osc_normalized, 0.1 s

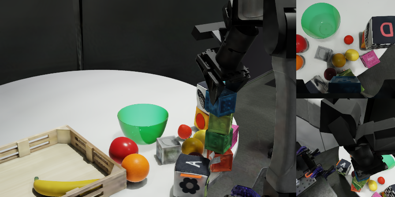R 237 -330 197, 43 -23 -87, -47 -88 0, 45. Camera -28 484 570, 46 -79 -41, -86 -50 0

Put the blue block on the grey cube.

[0.092, 0.023, 0.049, -0.006, -0.003, 0.046, -0.06]
